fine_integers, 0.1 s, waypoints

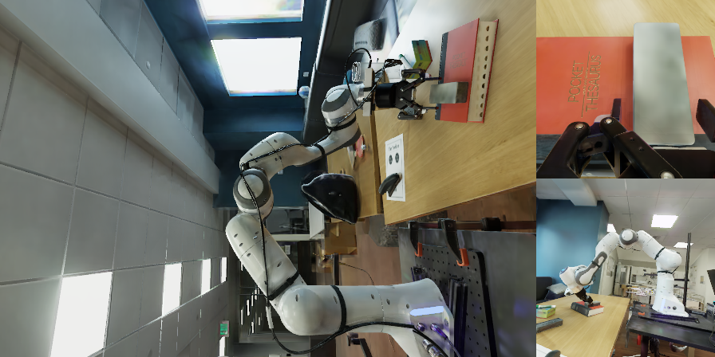R 569 -23 73, -27 -65 -71, -92 38 0, 73. Camera 208 -823 499, 16 99 5, 0 5 -100
56887,-2278,7339,13505,-20273,5579,7251

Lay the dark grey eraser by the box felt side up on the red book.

57082,410,10676,14438,-21629,4530,8172
